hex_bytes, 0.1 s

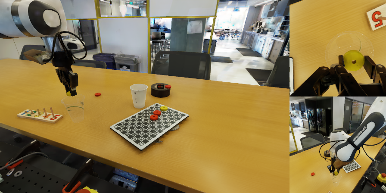R -312 256 569, 1 100 0, -76 1 64, 36. Camera 399, 0 44 90, 100 1 0

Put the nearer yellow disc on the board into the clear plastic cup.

800803804800800800FFF
